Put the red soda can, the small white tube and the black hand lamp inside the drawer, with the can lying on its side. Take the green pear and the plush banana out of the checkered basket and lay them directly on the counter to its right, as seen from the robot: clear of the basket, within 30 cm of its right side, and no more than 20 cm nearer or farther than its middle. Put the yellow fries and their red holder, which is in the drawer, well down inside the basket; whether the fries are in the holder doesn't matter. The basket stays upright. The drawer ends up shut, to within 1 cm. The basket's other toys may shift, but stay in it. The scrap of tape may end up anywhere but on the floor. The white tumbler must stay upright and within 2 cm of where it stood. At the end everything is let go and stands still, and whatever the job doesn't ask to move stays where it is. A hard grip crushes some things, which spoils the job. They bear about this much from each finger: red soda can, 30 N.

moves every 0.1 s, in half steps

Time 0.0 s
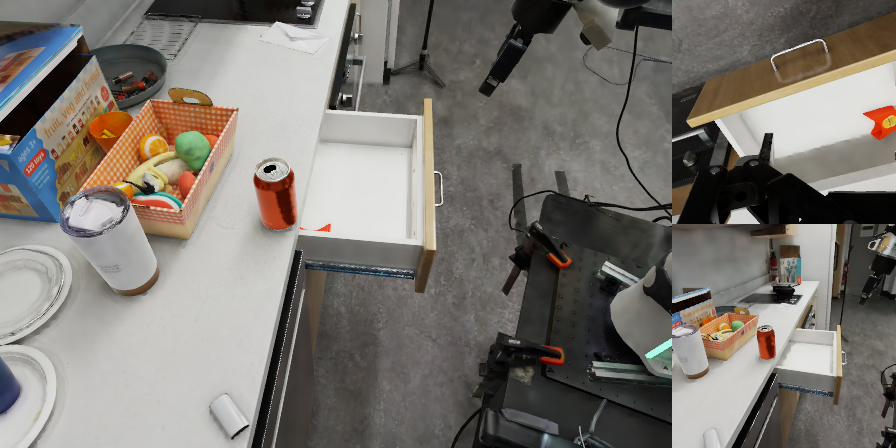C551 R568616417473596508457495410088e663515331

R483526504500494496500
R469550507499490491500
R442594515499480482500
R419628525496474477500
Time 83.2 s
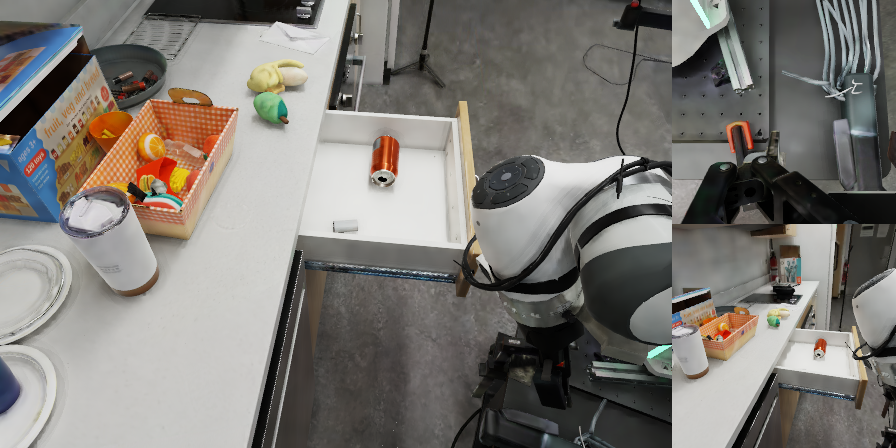C551 R582656305543588481461499408080e635511329

R459582462514498534500
R458604448518498540500
R464610444516500539500
R472606447514502534500
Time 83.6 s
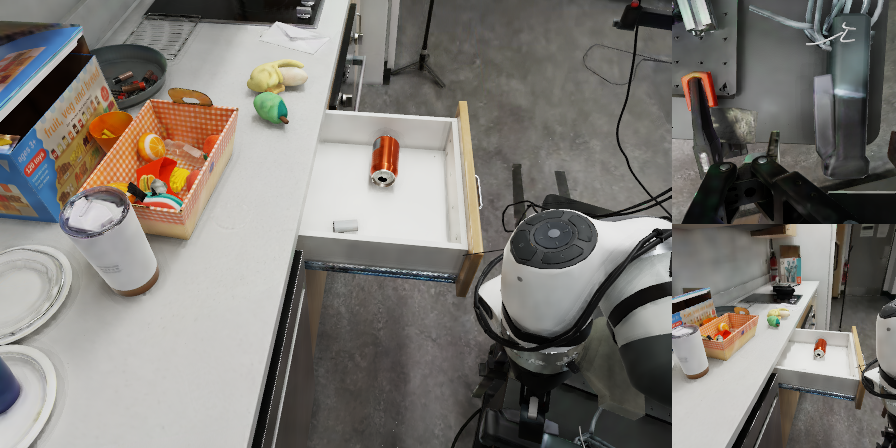C551 R574670300522597491465499407080e624512328

R487594462511504522500
R498584473506506511500
R506572481501506503500
R509562489500506500500
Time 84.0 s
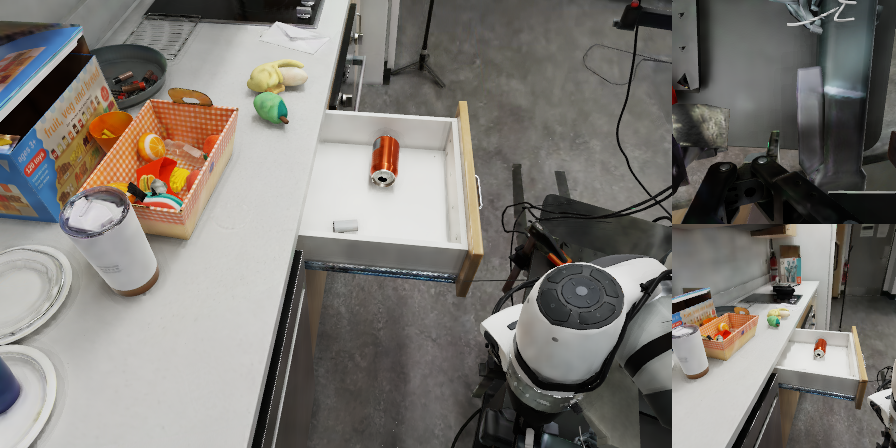C551 R573682296514599494465499406080e607516327

R507552492501506498500
R506546491501506498500
R501532492
R500520494
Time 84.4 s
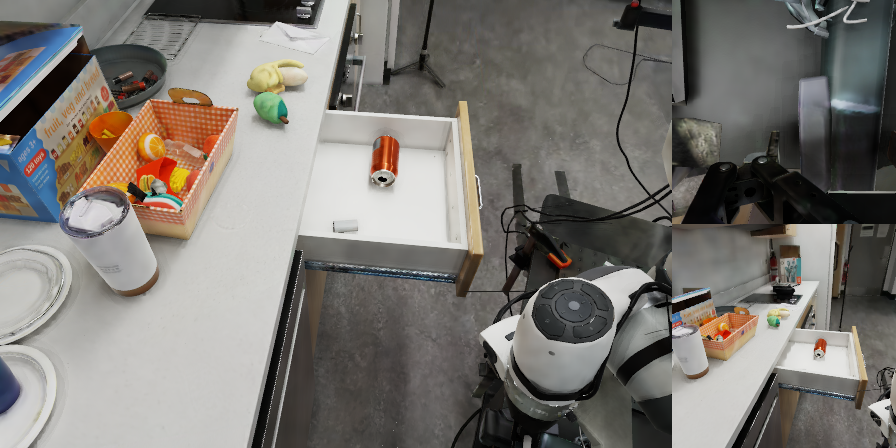C551 R574688296515599494465499406080e599520326

R498510495
R497504497
hold
hold
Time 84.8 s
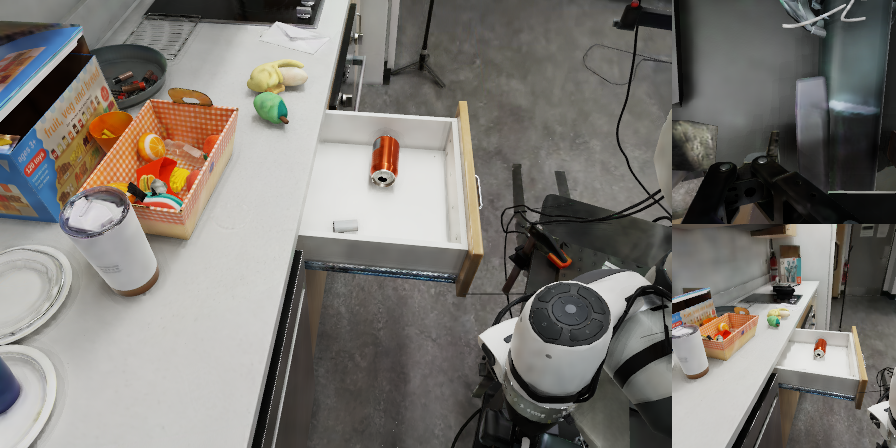C551 R574688295515599493464499407080e597521326

R498500499502504501460
R500502500500502500460
R500500500500502500460
R499500502500500500460
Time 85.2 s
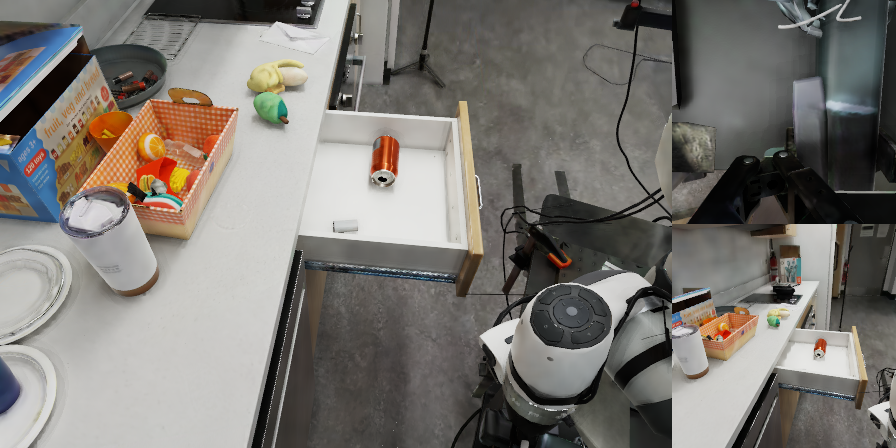C551 R574688295514599494463500407058e597521325

R499500502500500500460
R499500502500500500460
R499500502500500500460
R499500502500500500460
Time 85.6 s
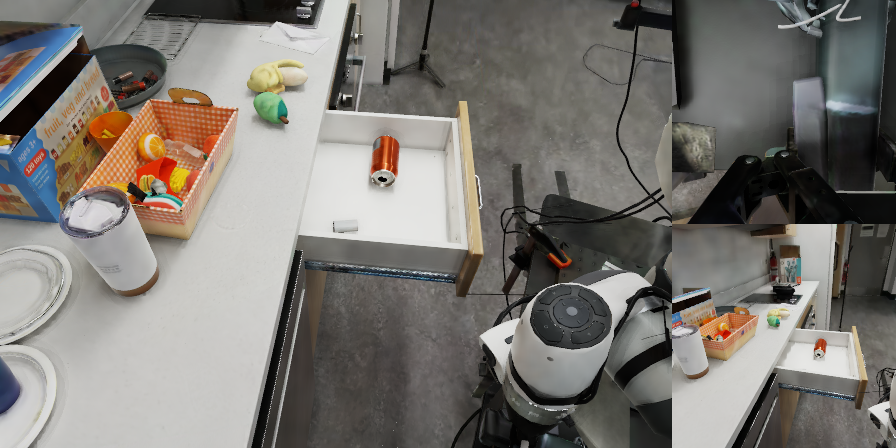C551 R574688295514599494463500407057e598521326

R496472500
R492442499
R480404501
R474372507
R465368533
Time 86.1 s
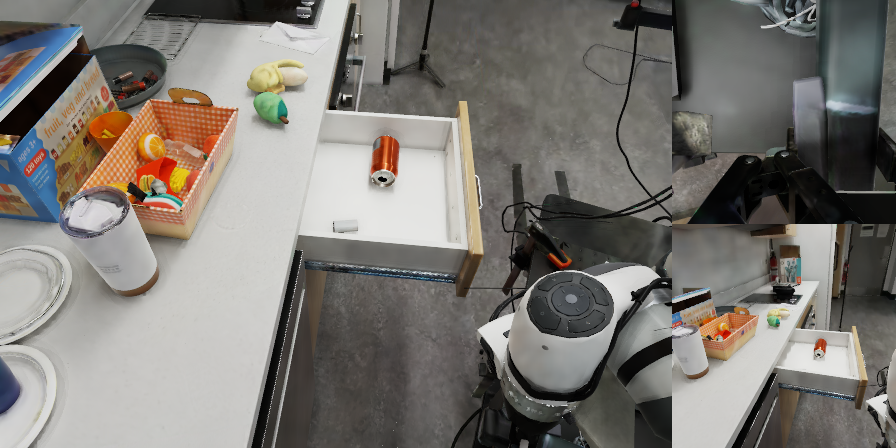C551 R570679293515599492461499408057e608516327

R463376554504500502490
R462404599502504501490
R460430635500506500490
R458450666499510497490
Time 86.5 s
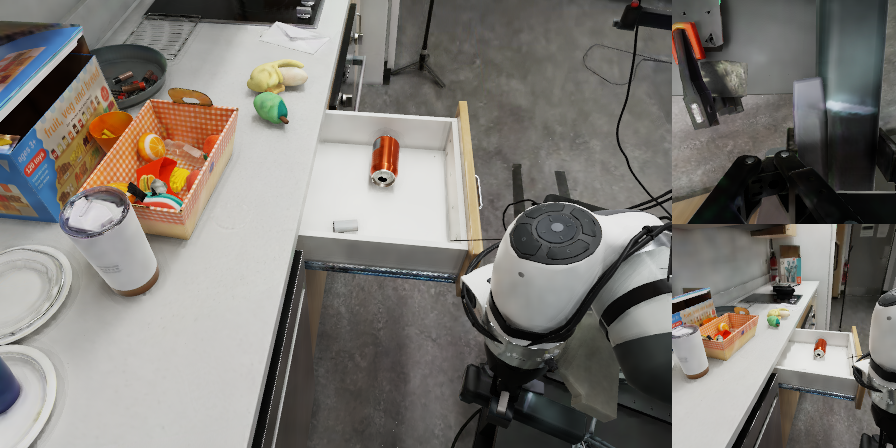C551 R562666306513599493458499409057e625512329

R461462685499512497490
R463468690500510496490
R461468687500510496490
R456468681498510495490
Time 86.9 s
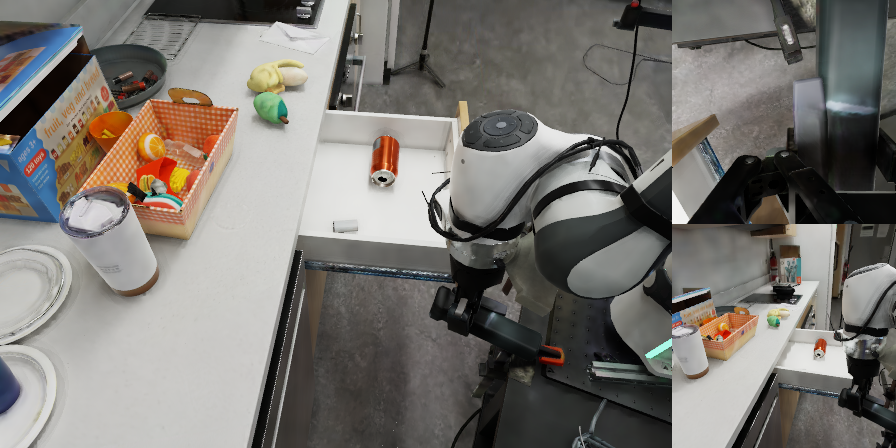C551 R554662335512599493450500413057e626511334

R452468677497510497490
R450476676495508496490
R450484676496508494490
R451492674494508493490
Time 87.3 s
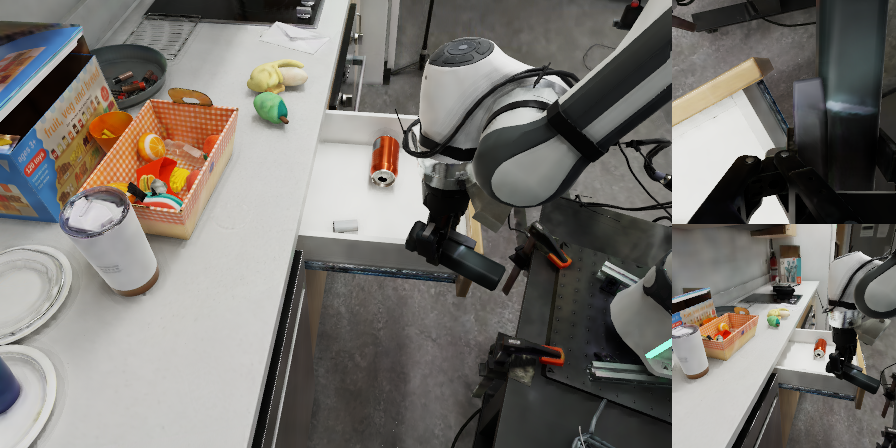C551 R547658364510599493443500418057e622512341

R449498673494508493490
R451506662494508493490
R453512652494508493490
R458520630492506493490
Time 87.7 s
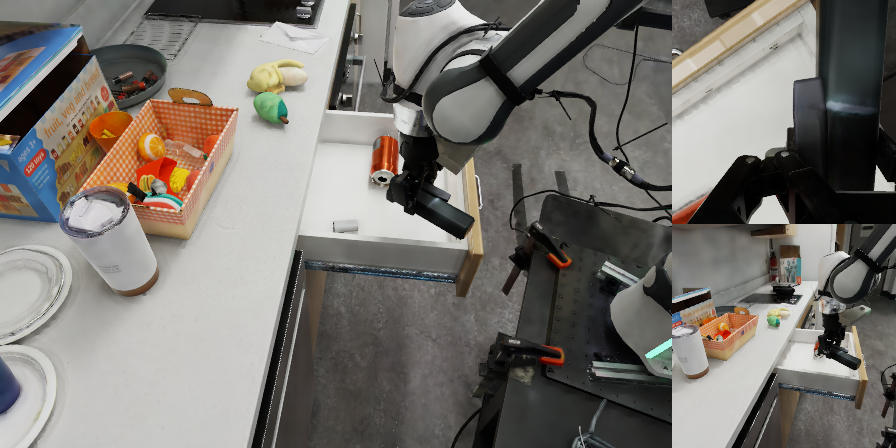C551 R541658390510599493437501422057e612515351

R460526613491504494490
R468540580493504495490
R474552554493502495490
R484582524493500495490
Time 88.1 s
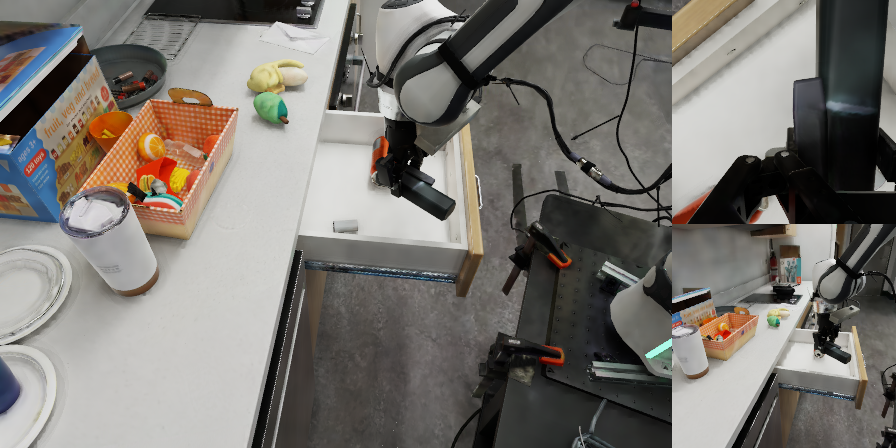C551 R537665403511599491433501426057e604521360

R486606507494500498490
R487620501
R489624500
R489610500
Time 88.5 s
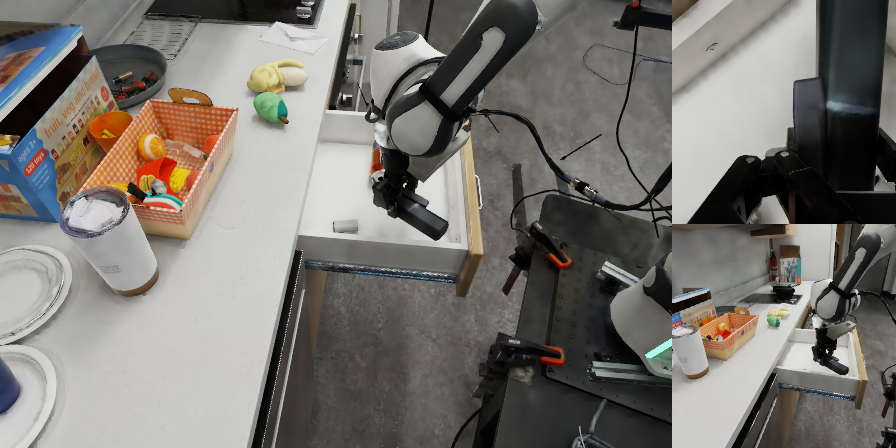C551 R537682403512599490433501426057e594529367

R487594501
R486568503
R484550502
R486526503
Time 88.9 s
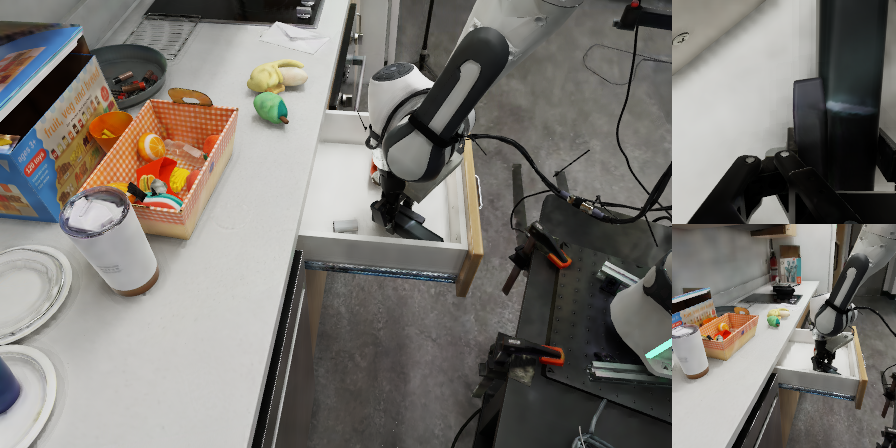C551 R537693403512599489433500426057e588536371

R487510501
R488500502499498502515
R489496500499498502515
R490496498499498502515
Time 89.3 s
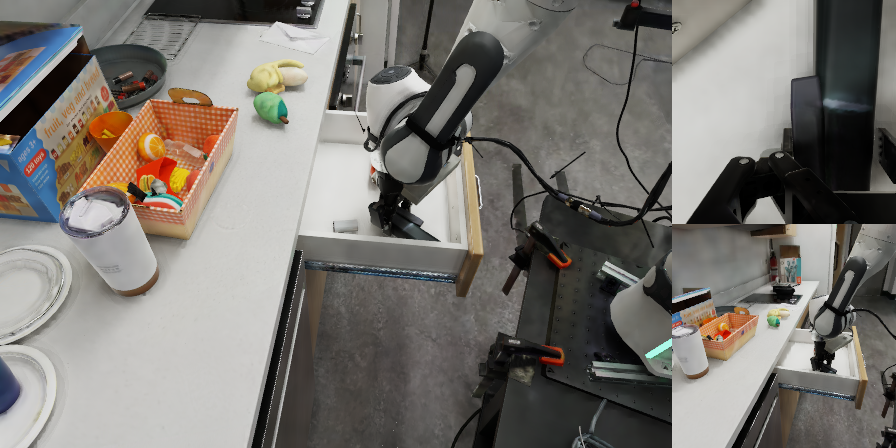C551 R536694404512599490433500426067e587537372

R493496497499498502509
R498498495
R499498493
R500500496
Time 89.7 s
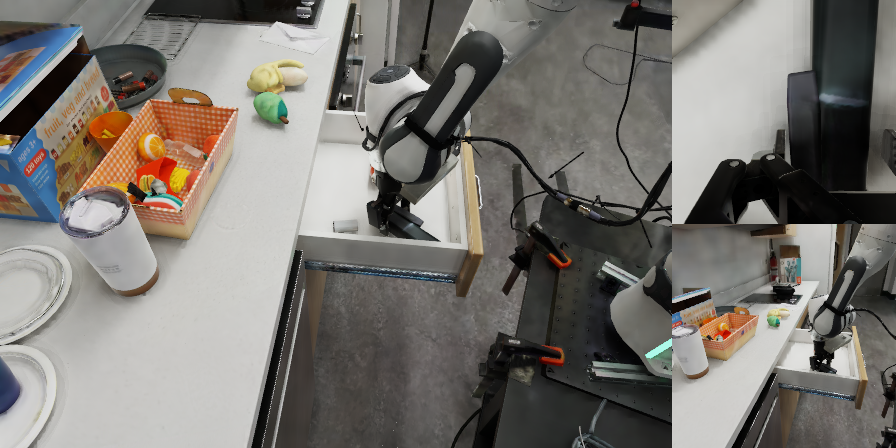C551 R535694404512599490433500426072e587537372

R502500496
hold
hold
hold
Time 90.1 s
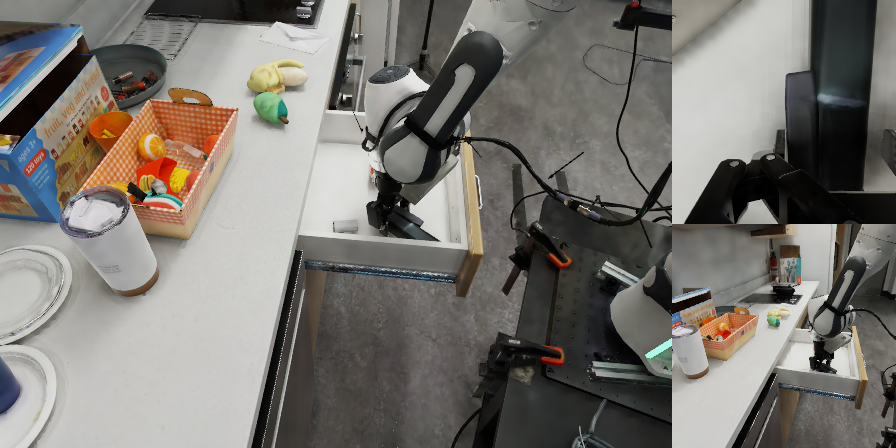C551 R535694403512599490434500425072e587537372

hold
hold
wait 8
R497468503
R493440506
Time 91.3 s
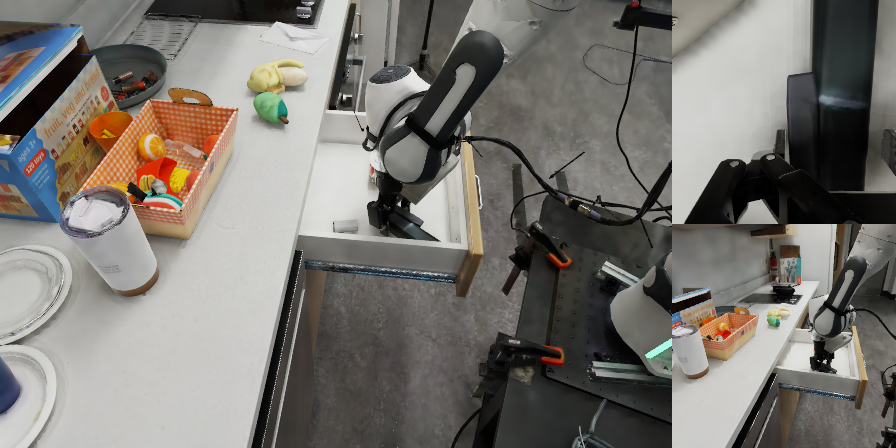C551 R535693404511599490434500425072e588536371

R505396509499496502500
R522362509499492502500
R568350513500480504500
R609348512501470507500
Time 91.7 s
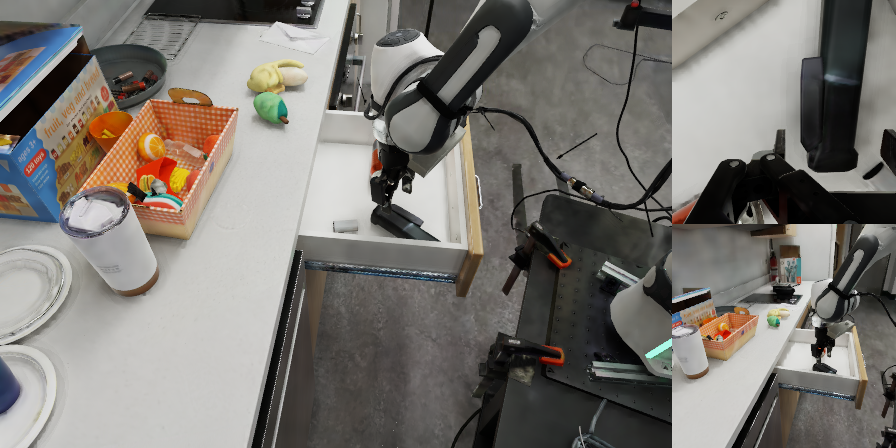C551 R537677408508599492439499421072e597527366

R651364512503462510500
R675376511504458510500
R691404509505454513460
R695428510507454514460
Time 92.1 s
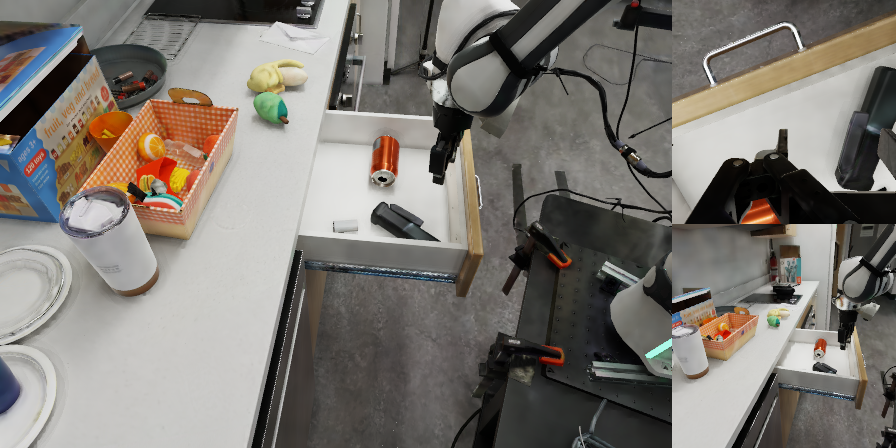C551 R561662412505600495458497409064e617515357

R682478516508454516460
R664520521510454519460
R630572525508458518460
R603608529507462516460
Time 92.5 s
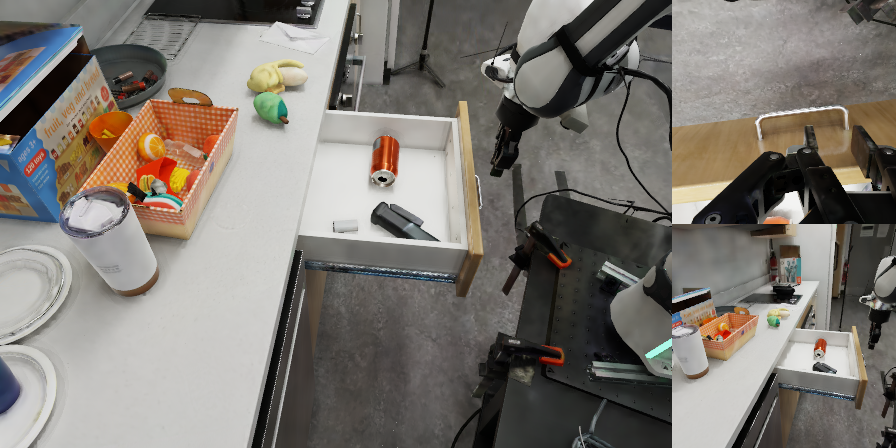C551 R586664416495600498479498402028e626513352

R562628528505472509468
R534642527504480502477
R496632524503488497486
R466616525502492496495
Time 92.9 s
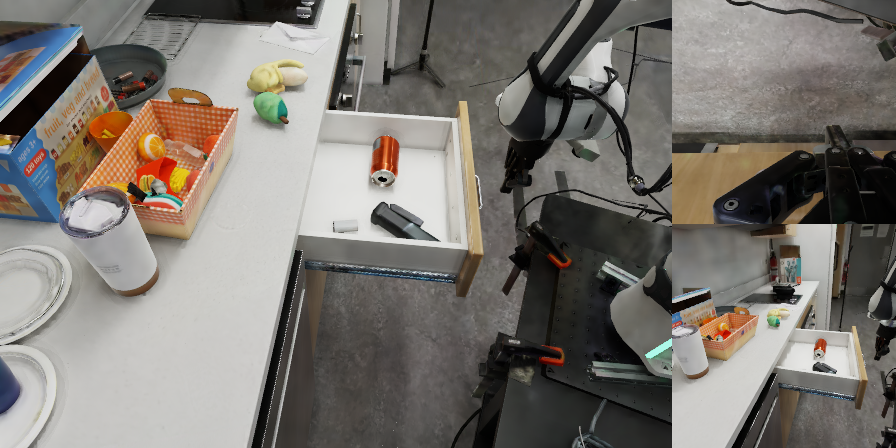C551 R593681416493600500489499401000e617519366

R437582528
R421552530
R400528533501500507500
R383512532503504510500
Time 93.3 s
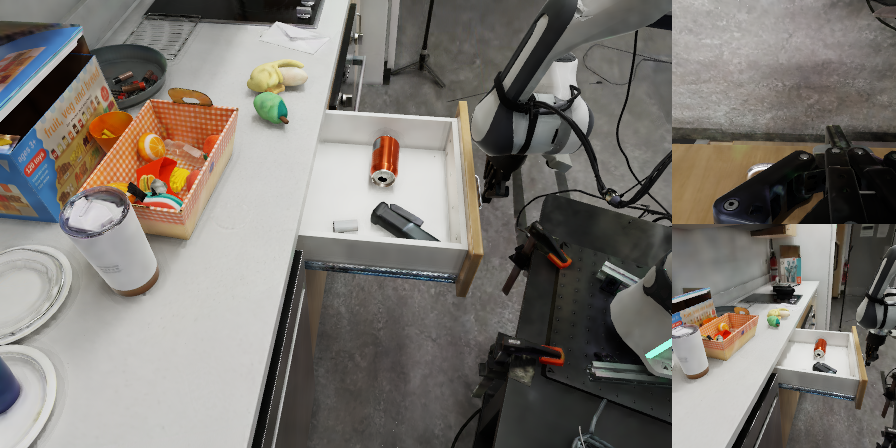C551 R585689417493600499492498400000e610525375

R362508530502506512500
R500500500500500500500
R500500500
R518500499
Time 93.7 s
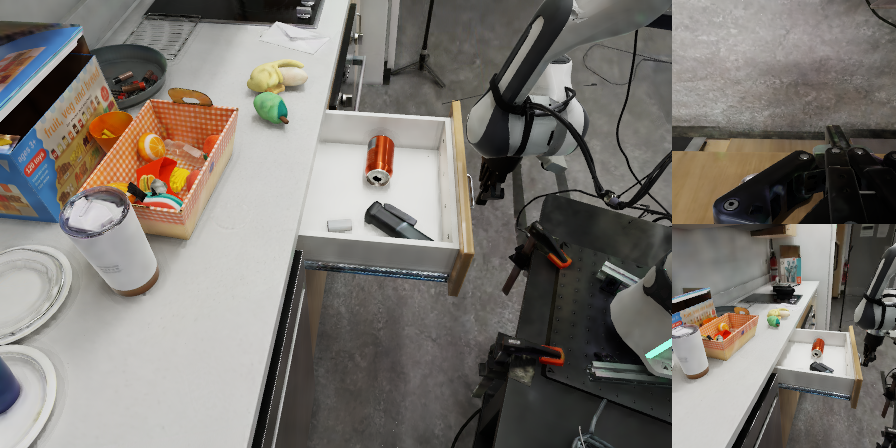C551 R583690417493600498492498400000e609526375

R511498505
R503496508
R501494509
R501494509
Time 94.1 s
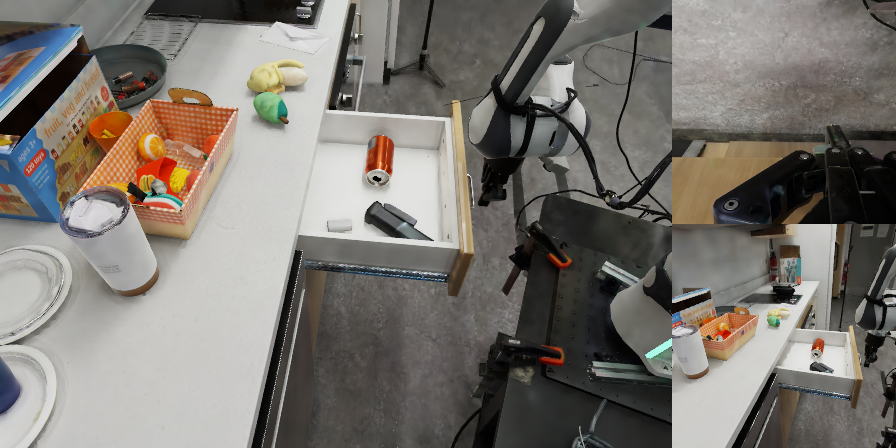C551 R584690416493600498492498400000e609525375

R501494509
R501494509
R529492503
R557490497
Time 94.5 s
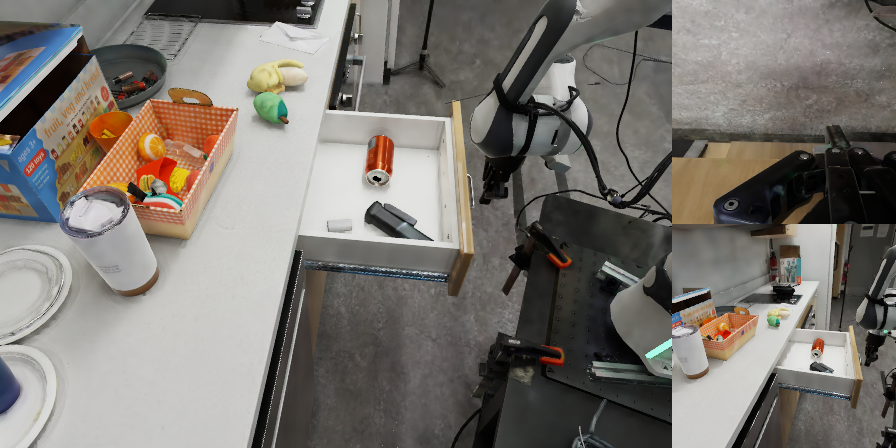C551 R586690417494600499492498400000e610525375

R587472492502500501540
R604454488501500503540
R592438486501500503540
R576428483501500503540
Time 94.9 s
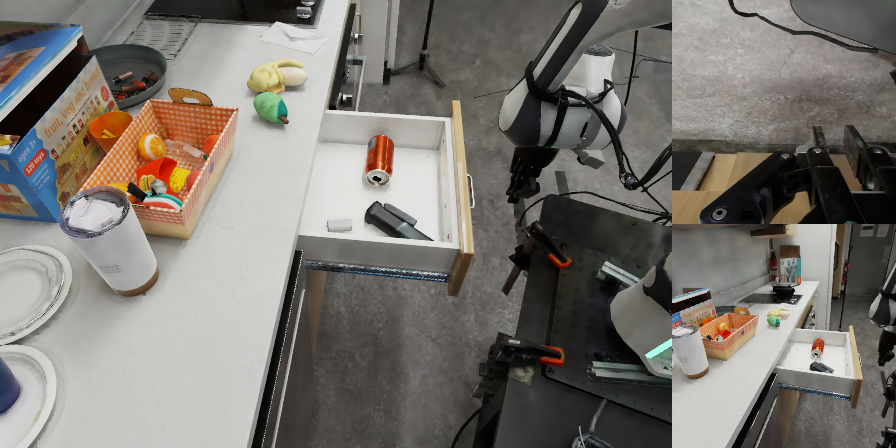C551 R601685418494600500491499400025e618521373

R551434480499498502540
R534444479497498503540
R518462482497500503540
R507478483497502503540
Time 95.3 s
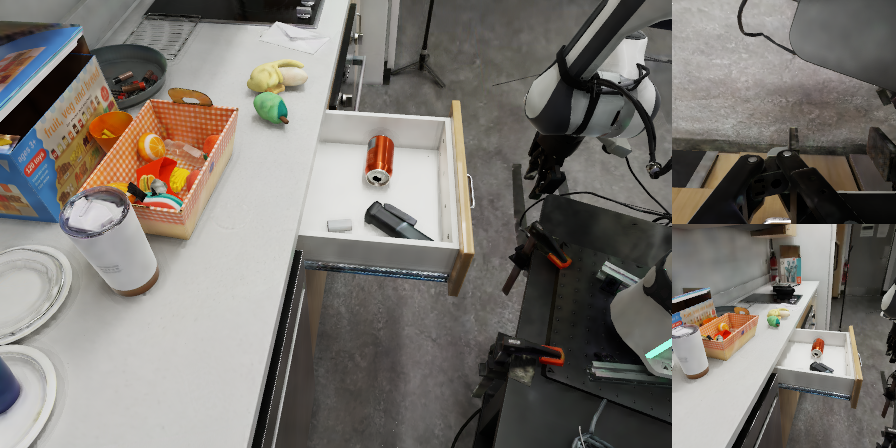C551 R607678417493600501493500400059e624516364

R499488487496502500533
R496496488496500500525
R496498490496502500517
R495498491496502500508
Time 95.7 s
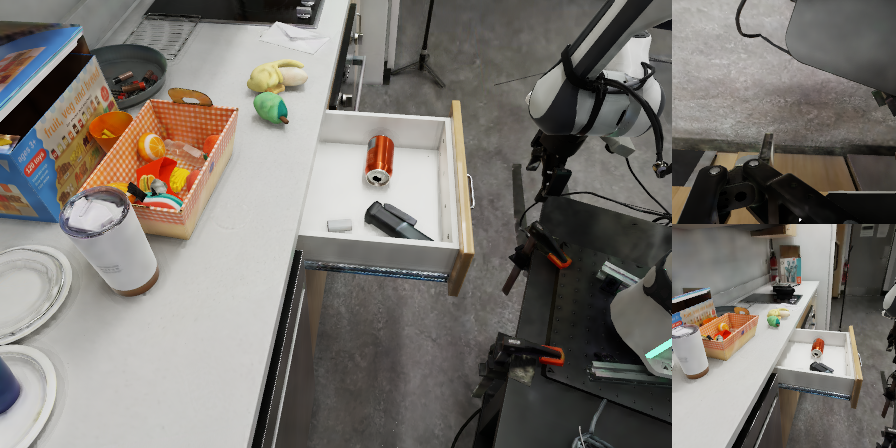C551 R607677416493600500493500400088e625515362

R494498493
R495496496
R496498498
hold
